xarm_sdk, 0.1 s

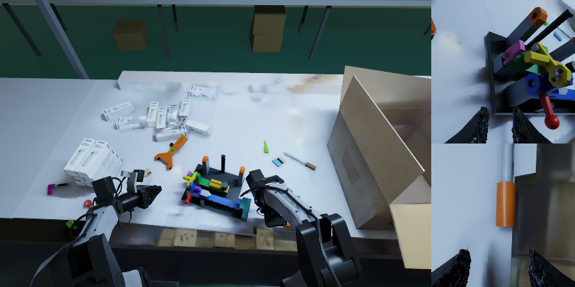R 248 -224 66, 2 -45 -89, -100 -3 -1, 47. L 318 231 127, 65 -62 -45, -37 -77 53, 21. Camera -53 -8 872, 62 3 -78, 4 -100 -1
right.set_servo_cartesian([247.9, -224.1, 65.9, -179.3, -27.1, -88.3])
right.set_gripper_position(425)
left.set_servo_cartesian([317.7, 230.7, 126.6, 130.2, -46.2, 14.9])
left.set_gripper_position(192)

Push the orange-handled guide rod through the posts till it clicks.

right.set_servo_cartesian([244.5, -230.7, 66.7, -180.7, -29.2, -87.7])
right.set_gripper_position(428)
left.set_gripper_position(188)
